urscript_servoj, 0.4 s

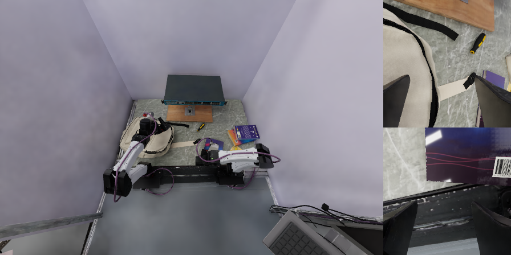R joints 86 71 46 -66 28 102, 62 -124 89, 47 -5 -88, -25 -96 -8, 70. L joints -10 56 37 -11 16 -37, 295 185 183, 77 -42 -48, -3 -78 62, 84. Camera -180 12 975, 51 -3 -86, -2 -100 3
servoj([1.4957, 1.2402, 0.8017, -1.1532, 0.4939, 1.7852]) # right
rq_move(52) # right
servoj([-0.1743, 0.9831, 0.6513, -0.1982, 0.2750, -0.6373]) # left
rq_move(11) # left

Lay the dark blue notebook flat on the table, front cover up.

servoj([1.5504, 1.2672, 0.7615, -1.2374, 0.4981, 1.8874]) # right
rq_move(51) # right
rq_move(9) # left
